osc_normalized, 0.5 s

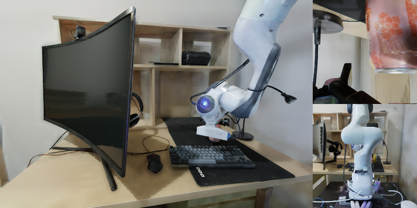R 665 -71 124, 63 -61 -47, 69 72 -1, 88. Camera 20 398 367, 97 -16 -18, -17 -99 1

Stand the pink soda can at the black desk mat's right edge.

[0.067, -0.065, -0.056, 0.000, 0.000, 0.000, -0.95]
